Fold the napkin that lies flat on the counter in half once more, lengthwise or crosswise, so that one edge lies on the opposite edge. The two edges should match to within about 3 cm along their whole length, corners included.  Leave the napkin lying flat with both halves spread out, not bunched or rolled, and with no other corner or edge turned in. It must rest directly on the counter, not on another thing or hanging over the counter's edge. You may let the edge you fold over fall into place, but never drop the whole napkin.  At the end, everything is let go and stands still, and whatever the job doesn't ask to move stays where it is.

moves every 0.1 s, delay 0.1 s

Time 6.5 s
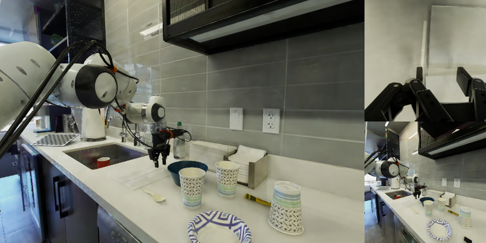C506 R472583471504600497438500422046e432490362

R505507505501503496500
R505506505501502496500
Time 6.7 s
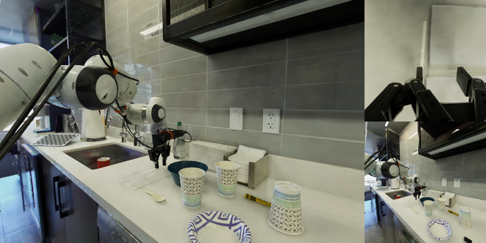C506 R472584472504600497437500422046e433491362

R505506506502502495500
R505504506502502495500
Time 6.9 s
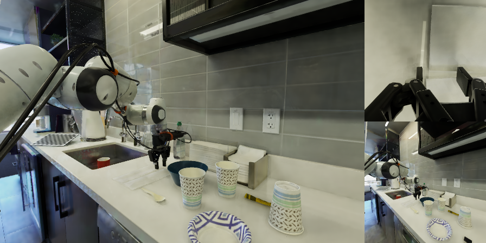C506 R472585471504600497437500422046e433491362

R505503506502502495500
R505502506502502496500
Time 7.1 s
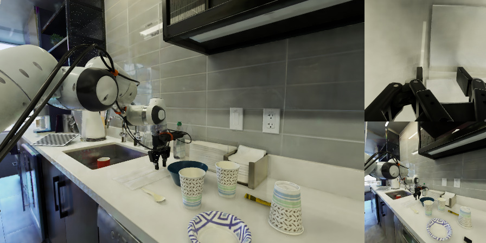C506 R472585471504600496437500422046e433491362

R505501506502503496500
R505501506502503496500
R505501506502503496500
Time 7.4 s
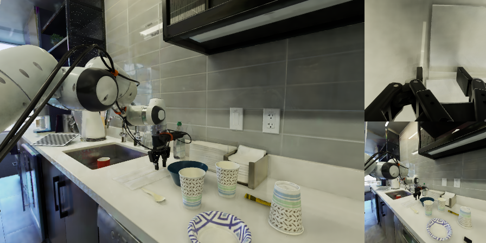C506 R472585472504600497437500422046e432492363

R504501505502502496500
R502501503
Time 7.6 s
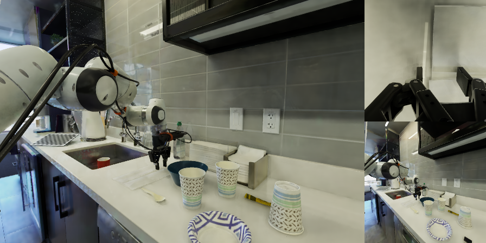C506 R472585472506600497436502423046e432492363

hold
hold
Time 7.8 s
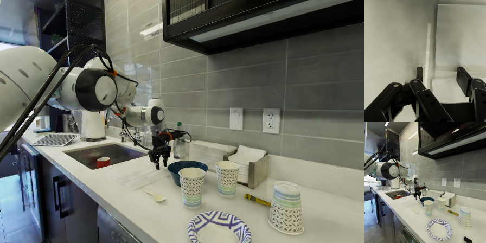C506 R473586473507600498436504423046e432492363

R500501498
R500500498
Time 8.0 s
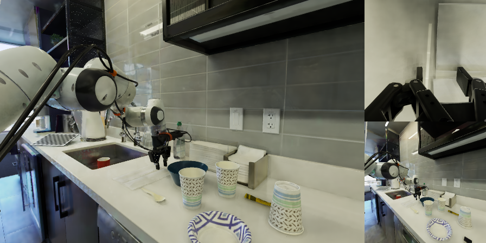C506 R473586473508600498436504424046e431492363

R500500498
R499500498
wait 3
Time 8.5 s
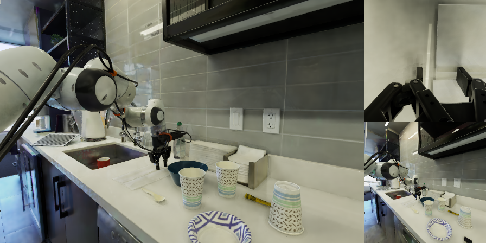C506 R473586473508600498436504424046e431492363

R500498499
R500498499
R500498499500500501460
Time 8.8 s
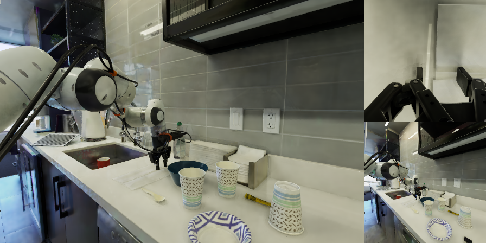C506 R473586473508600498436504424046e431492363

R500498499500500501460
R500498499500500501460
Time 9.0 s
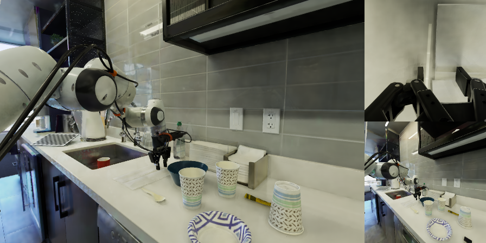C506 R473586473508600498436504424039e431492363

R500500498499500501466
R499500498499500501475
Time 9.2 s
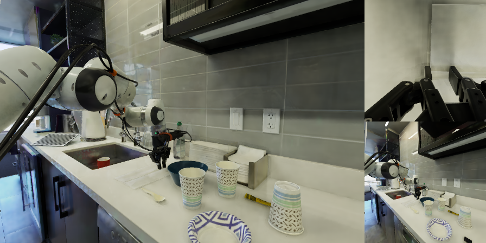C506 R473586473508600499436504424021e432492363

R499501498499499501484
R498501498499499501492
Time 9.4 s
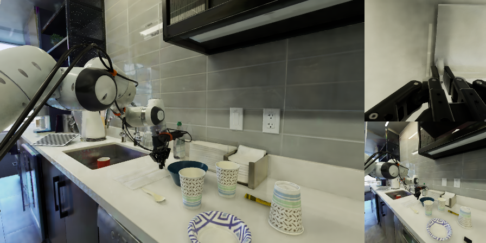C506 R473586473508600499435504424008e432492363

R498501499499499501492
R498500499499499501492
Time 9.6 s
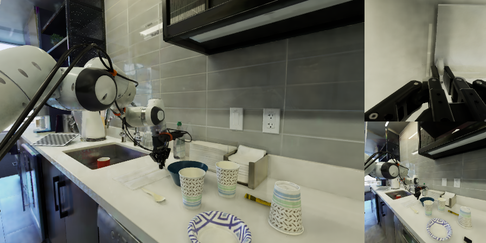C506 R473586473508600499435504424008e432492363

R498500499
hold
hold
